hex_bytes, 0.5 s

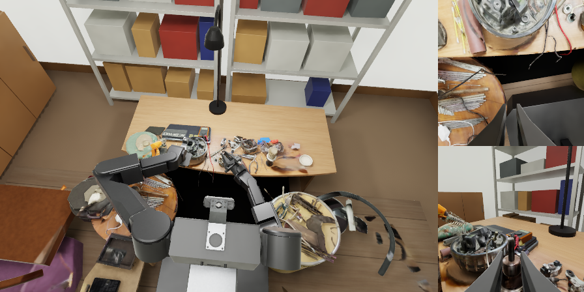R 53 1167 734, -61 -19 77, 78 3 62, 19. L -158 1131 652, 6 97 23, 97 0 -26, 12. Camera 1283, 2 83 56, 100 -2 0

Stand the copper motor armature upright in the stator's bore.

7F68017F7800800800FFF800800800800800800E39
